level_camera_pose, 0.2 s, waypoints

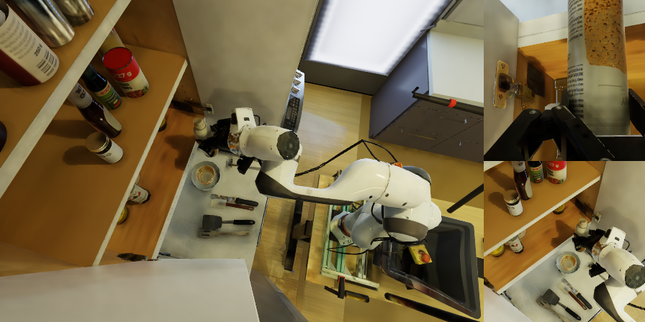R -127 688 362, -69 60 40, -52 -3 -85, 57. Camera 1352, 0 93 36, 100 0 0
R468672341431560540448497415057

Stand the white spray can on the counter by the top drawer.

R472692330429561535456500410017
